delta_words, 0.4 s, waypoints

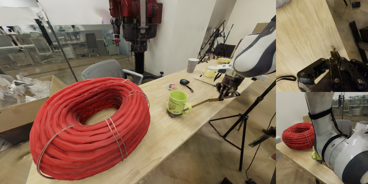R 503 376 434, 7 100 4, 9 3 -100, 5. Camera 408, -2 58 82, 100 4 0

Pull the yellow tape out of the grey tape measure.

R right 37 down 3 away 14 tipnear 1 ccw 1 close 5
